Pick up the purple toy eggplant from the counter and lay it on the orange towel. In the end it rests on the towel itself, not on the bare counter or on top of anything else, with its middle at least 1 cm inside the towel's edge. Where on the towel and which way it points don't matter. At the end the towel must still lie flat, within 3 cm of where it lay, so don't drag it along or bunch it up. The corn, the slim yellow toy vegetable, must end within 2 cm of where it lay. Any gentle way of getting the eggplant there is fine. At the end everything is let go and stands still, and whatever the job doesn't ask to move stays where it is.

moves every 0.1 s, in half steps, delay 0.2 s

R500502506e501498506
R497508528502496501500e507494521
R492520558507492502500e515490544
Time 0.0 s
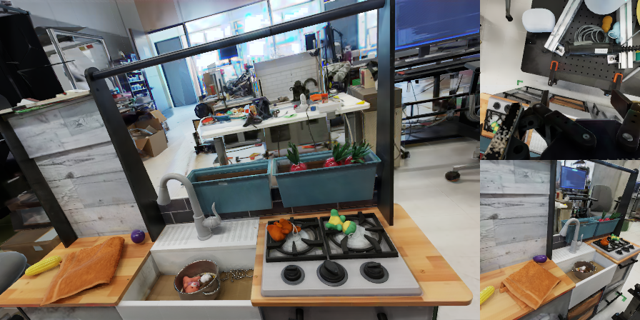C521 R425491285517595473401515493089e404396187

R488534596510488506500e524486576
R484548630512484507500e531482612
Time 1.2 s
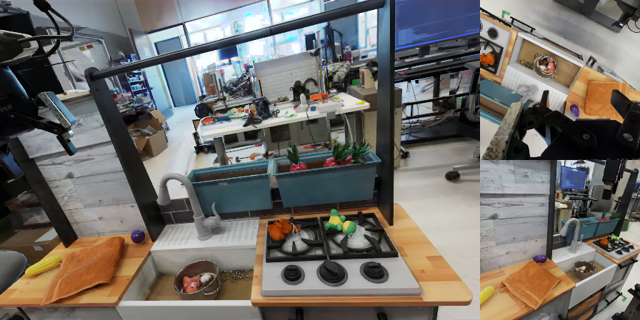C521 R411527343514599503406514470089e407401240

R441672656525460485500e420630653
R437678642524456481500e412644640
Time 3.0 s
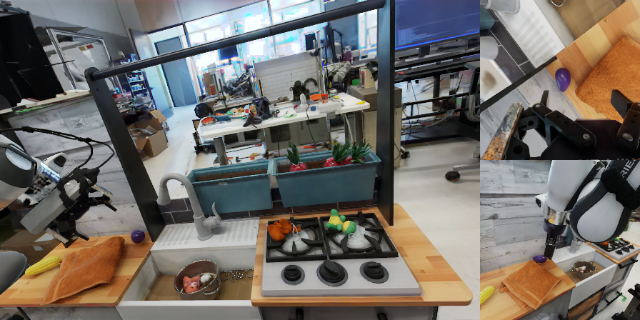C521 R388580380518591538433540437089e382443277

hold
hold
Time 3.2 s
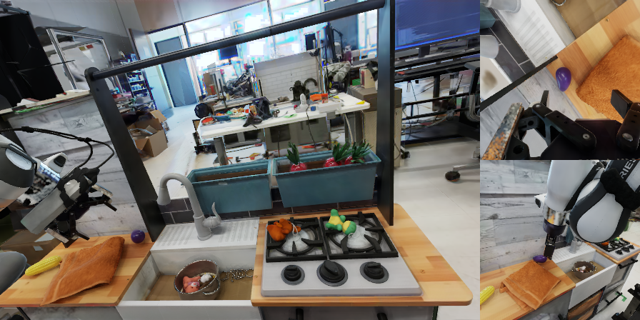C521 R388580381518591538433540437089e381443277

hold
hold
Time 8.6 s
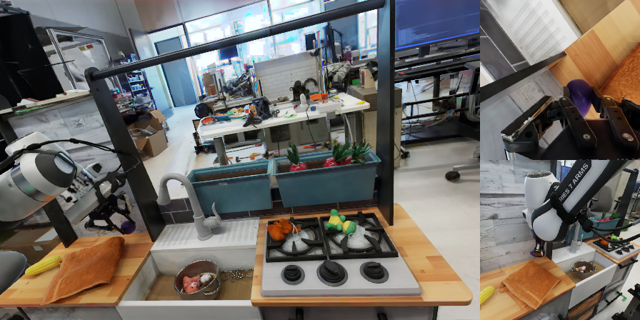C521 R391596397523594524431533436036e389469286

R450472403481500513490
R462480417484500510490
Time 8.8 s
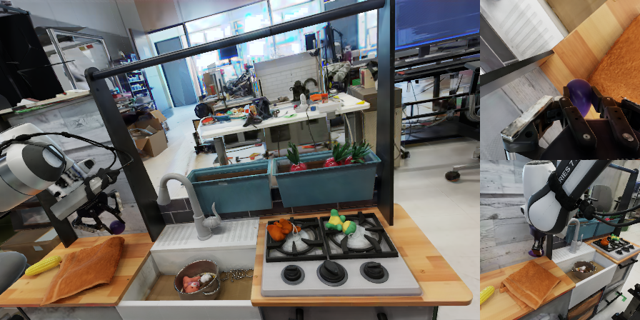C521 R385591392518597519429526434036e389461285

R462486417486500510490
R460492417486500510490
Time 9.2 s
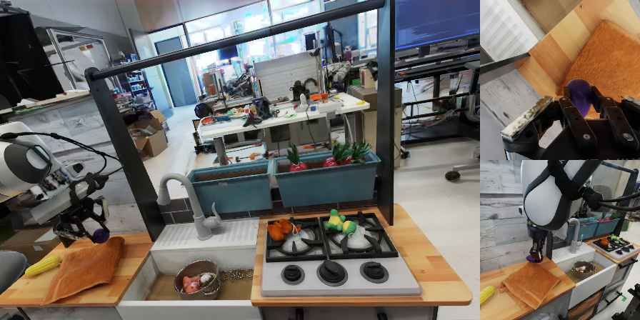C521 R378590383512599512428517433036e389455284

R482510447
R486510454
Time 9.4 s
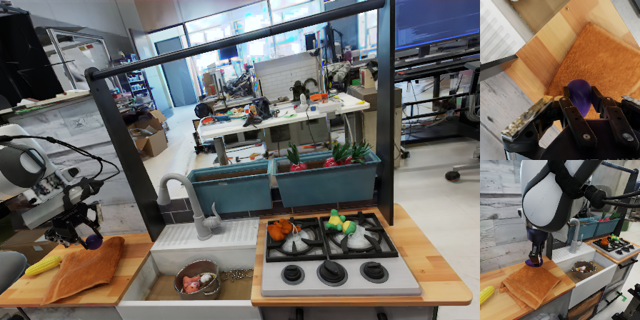C521 R375592379510599510427514433036e389454283

R489514464
R493516473
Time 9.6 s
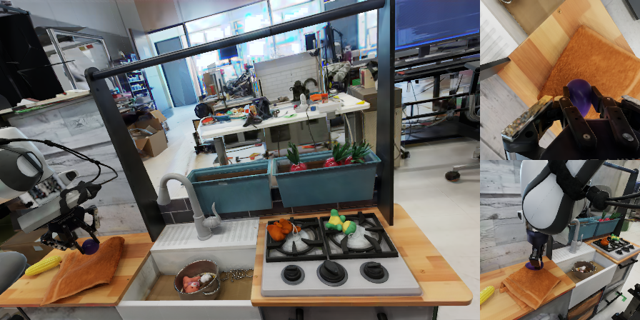C521 R373593376509599508428512432036e389454283

R495518481
R496516485
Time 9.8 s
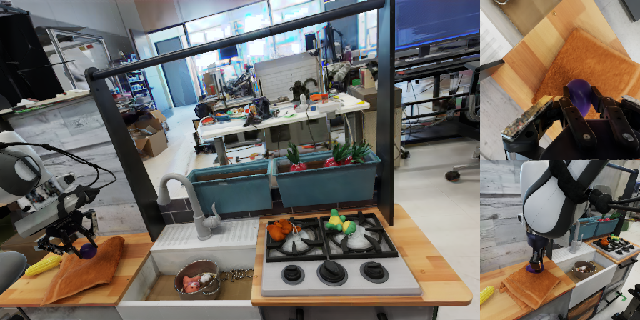C521 R373594374509599507428511432036e388454283

R497516488
R498516490
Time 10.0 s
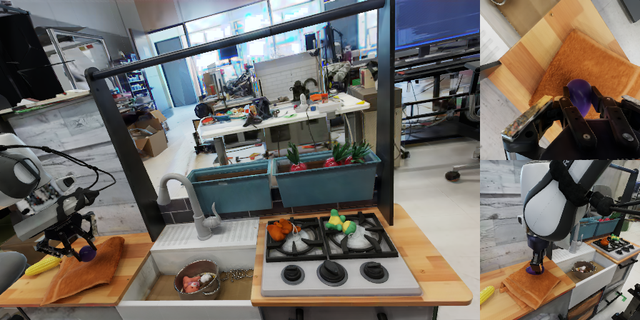C521 R372596373509599507428511431036e388454283

R496518493
R497514495
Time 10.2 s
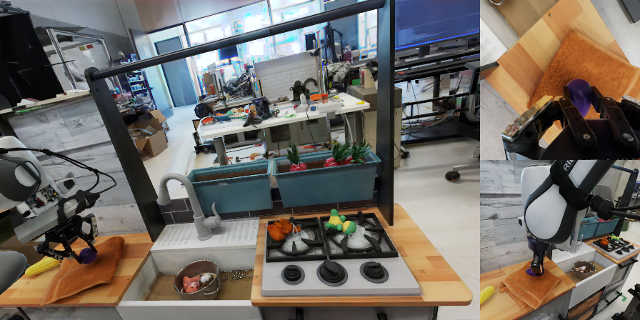C521 R372597373509599507428511431036e388455283

R497512497
R496512499
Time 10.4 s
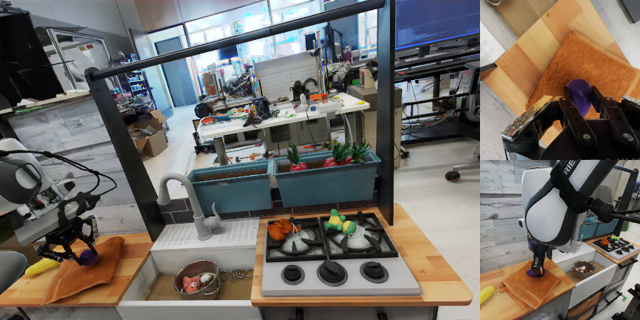C521 R372598372509599507428511431036e388456284

R496508501
R496504501
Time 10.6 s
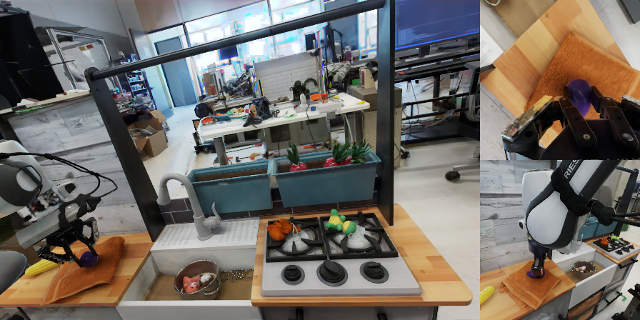C521 R372599372509599506428511431036e388456284

R497502503
R497500503
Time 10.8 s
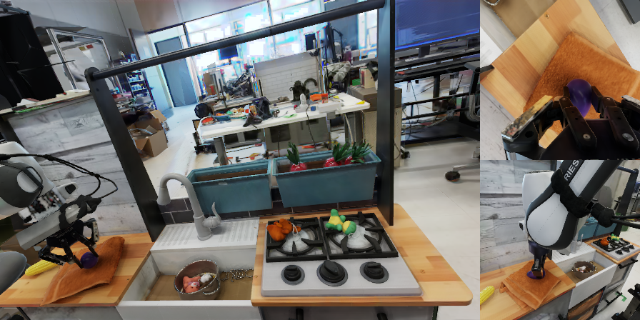C521 R372600371509599506428511431036e388457284

R497500503
R496500501
hold
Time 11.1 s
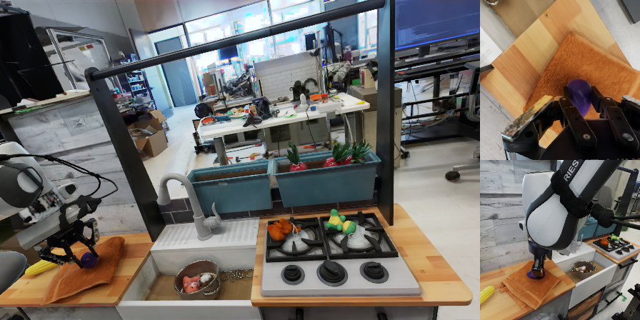C521 R372600372509599507428511431036e388457284

hold
R503500497
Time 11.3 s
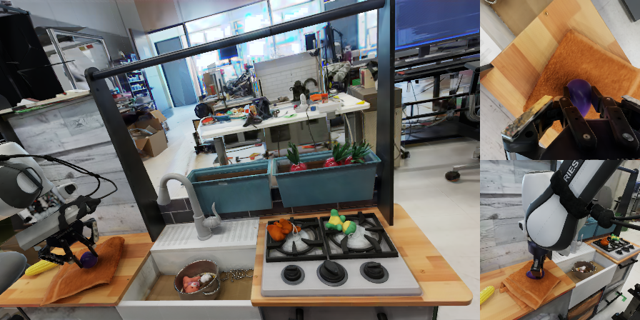C521 R372600372508599507428511432036e388457284

R505500497
R505498497
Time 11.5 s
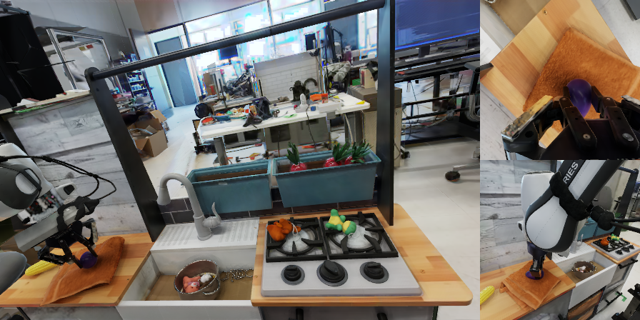C521 R371600372509599508427512432036e387457284

R503498497
R501498498
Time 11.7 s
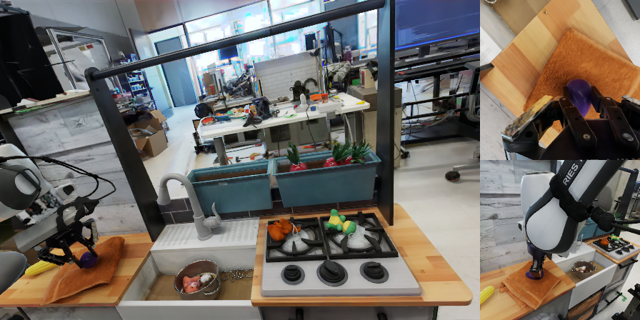C521 R372600372510599509427513433036e386457284

R501498496
R499498496
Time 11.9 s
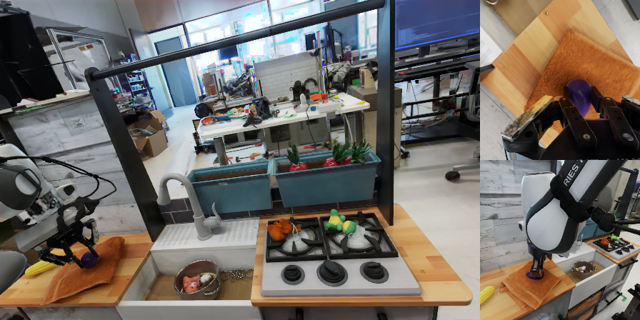C521 R372600372510599509427513433036e386457284

R500496498
R500496498
R500496498
R500496498
R500496498
R500496498
R500496498
R500496498
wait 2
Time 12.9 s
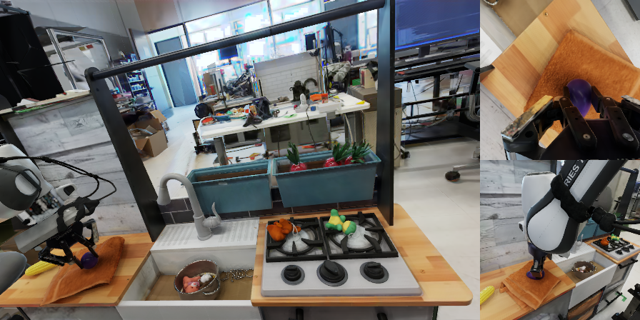C521 R372600372510599509427513433036e386457283

hold
hold
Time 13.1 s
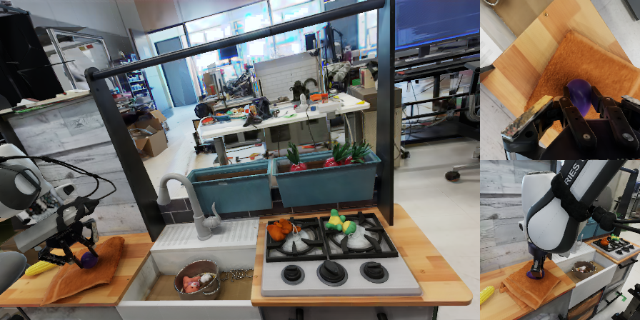C521 R372600372510599509427513433036e387457283

hold
R498500500500498500527
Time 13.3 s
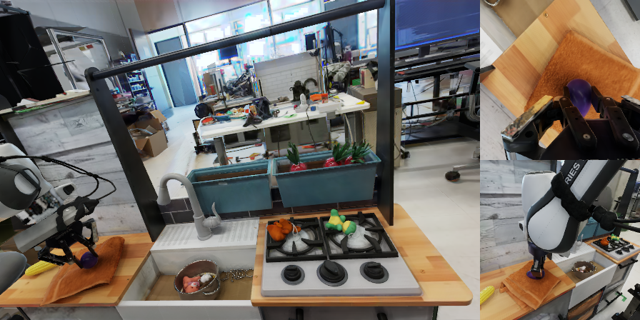C521 R372600372510599508427513433036e387457283

R498500500500498500527
R500500500500498500527
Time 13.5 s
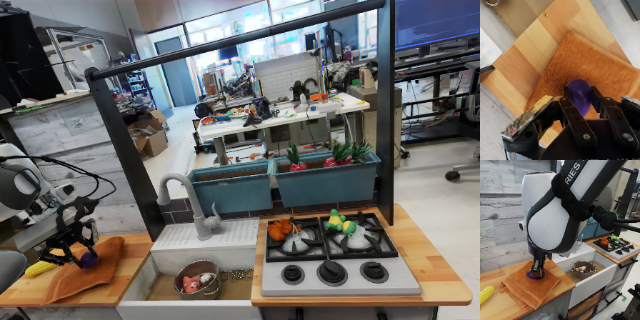C521 R372600372510599508427513433036e387457283

R500500502500498500520
R500500502500498500511
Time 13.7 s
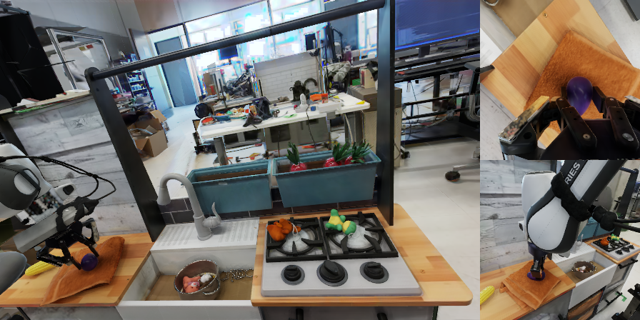C521 R372600372510599508427513433047e387457283

hold
hold
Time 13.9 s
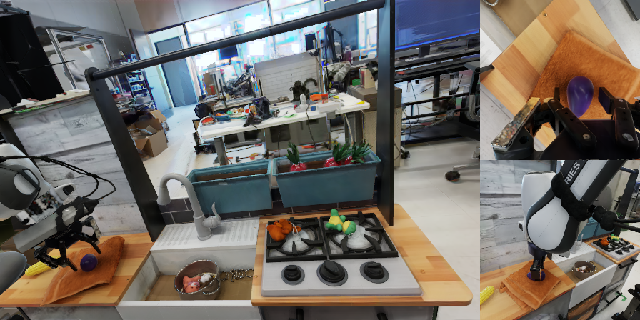C521 R372600372510599508427513433060e386457283

hold
hold
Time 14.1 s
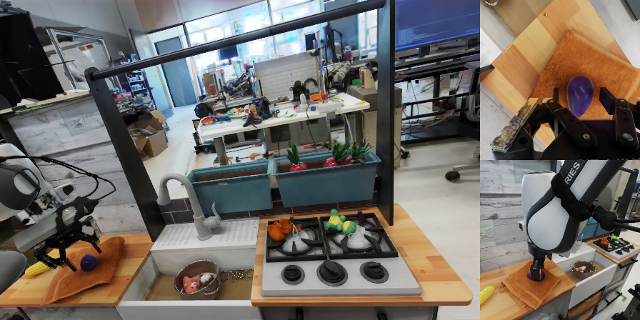C521 R372600372510599508427513433063e387457283

hold
hold
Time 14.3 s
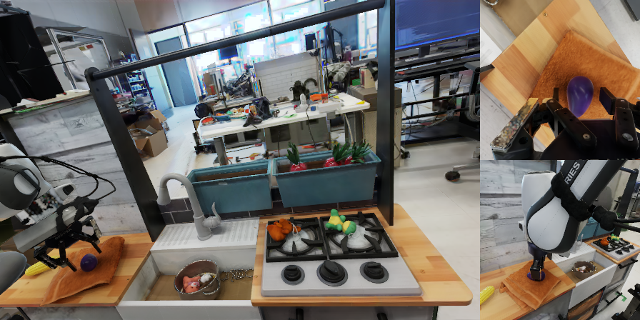C521 R372600372510599508428513432063e387457283

hold
hold
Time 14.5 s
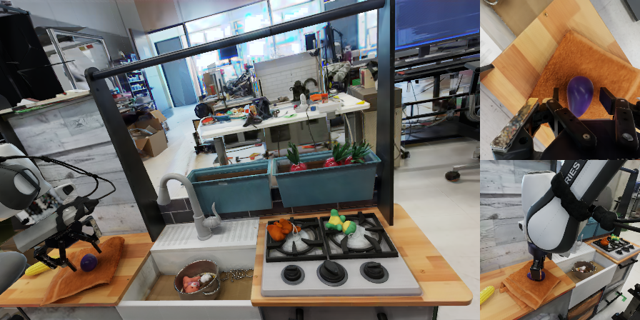C521 R372600372510599508428513432063e387456283

R500488500
R500474500
R497450497500500500511
R498430492498500500511
R496406485498500500520
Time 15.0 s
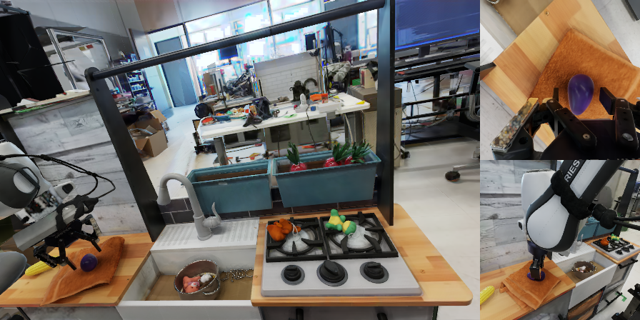C521 R371598372509599509428513432064e387456283

R496388478496502499511
R499388473496502499515
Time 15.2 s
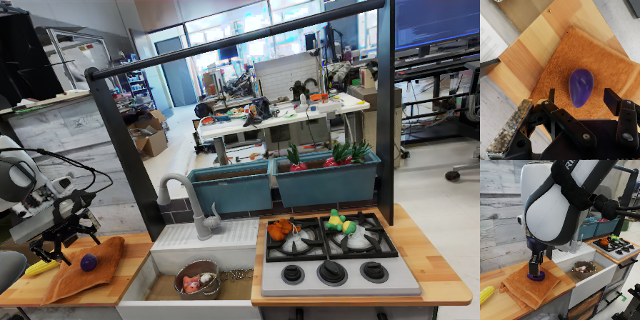C521 R371594373509599510428513432074e387452282

R501394473495502497507
R503430472495500497505
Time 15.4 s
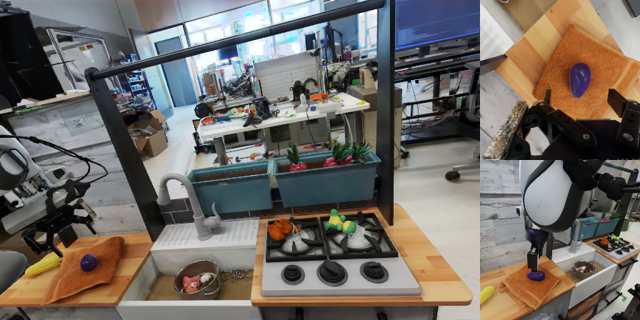C521 R370586374508599511428513432083e387447281

R504462474
R504490476
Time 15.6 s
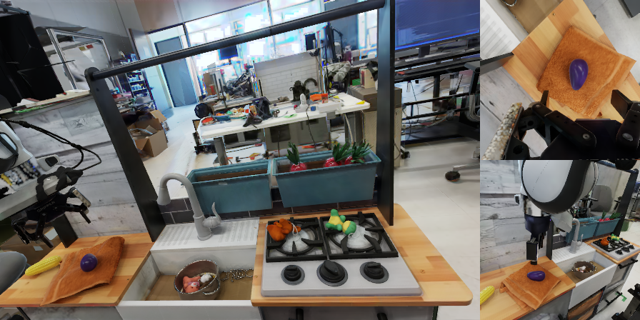C521 R370578373508599511427513432090e388441278

R503504481
R502506485
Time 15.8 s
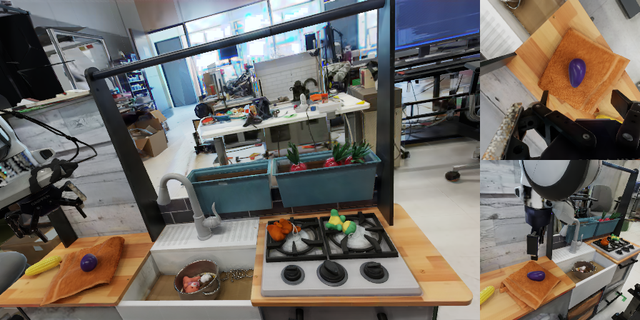C521 R370574372508599510428513432090e388438277

R502504491
R500500494
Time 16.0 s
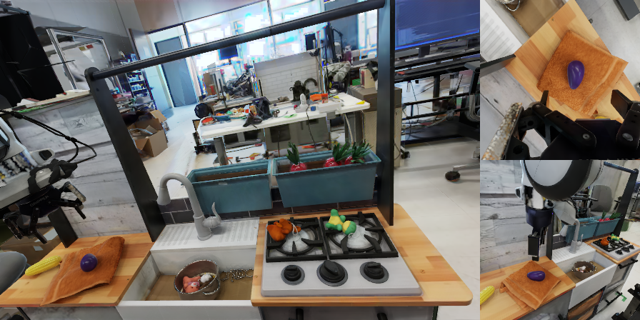C521 R370575372508599510428513432090e389438277

hold
hold
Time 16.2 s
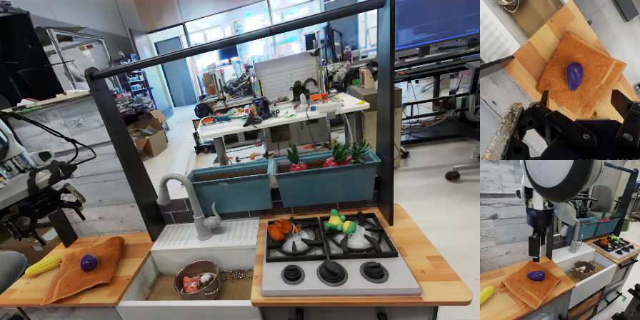C521 R370575371508599509428512432090e388438277

R504498501
R505496503
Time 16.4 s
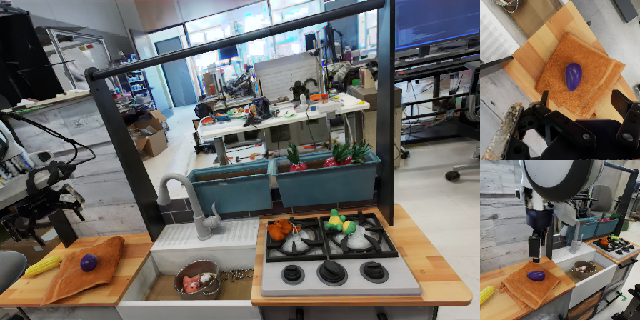C521 R370575370509599509428512432090e388438277

R505498503
hold
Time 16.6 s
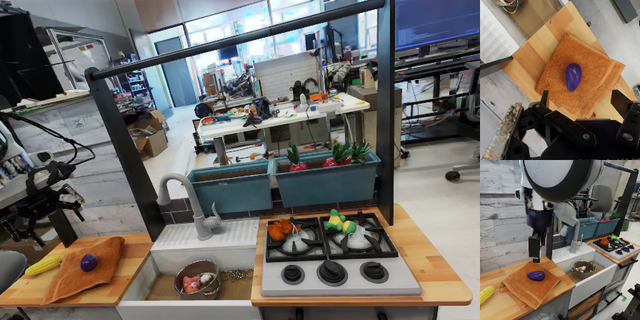C521 R370575370509599508428512432090e388438276

hold
hold
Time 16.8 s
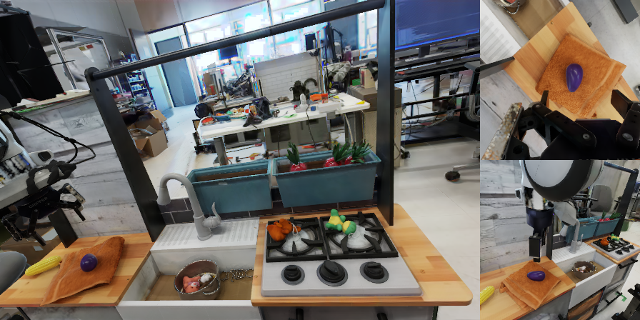C521 R370575370509599508428513432090e388437276

hold
hold
